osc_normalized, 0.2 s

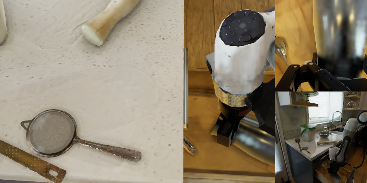R 441 137 -268, -19 9 -98, 43 90 0, 74. Camera 655 459 525, 1 -45 -89, -100 -5 1

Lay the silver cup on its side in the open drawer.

[0.002, 0.002, -0.001, 0.000, 0.000, 0.000, -1.00]
